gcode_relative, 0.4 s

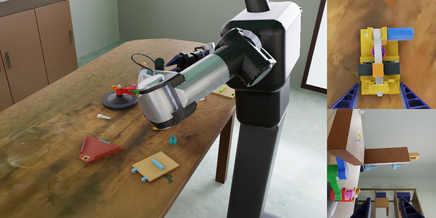R 408 -117 152, 31 95 2, -6 0 100, 33. L 318 122 37, 23 -44 -87, -89 -45 0, 47. Camera -241 1130 788, 40 -76 -51, -88 -47 0

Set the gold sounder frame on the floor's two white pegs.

T1 G91 G1 X0.0 Y0.0 Z0.0 A0.0 B0.0 C0.0 S33.0
T2 G91 G1 X1.4 Y-1.9 Z-4.5 A0.0 B0.0 C0.0 S43.2
